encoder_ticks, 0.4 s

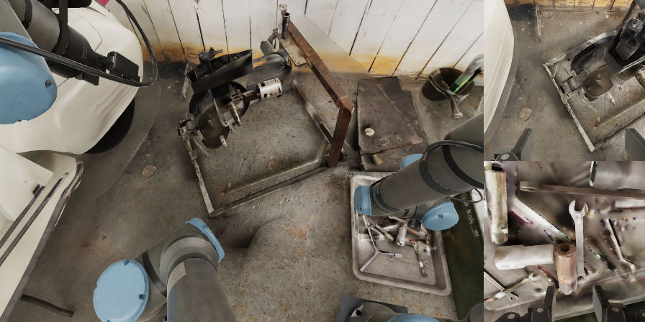R joints -86 -125 -136 -24 66 -58, 355 -499 62, -19 -42 -89, 91 -41 0, 40. L joints -45 -54 -110 -86 72 40, 372 346 603, 46 -1 -89, 3 -100 2, 88. Camera 33 4 944, 48 14 -87, 17 -98 -7
1069,628,499,1770,2794,1386,40,1538,1429,795,1066,2867,2504,88

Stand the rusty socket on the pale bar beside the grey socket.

1075,596,493,1787,2766,1395,41,1538,1429,795,1066,2867,2504,88
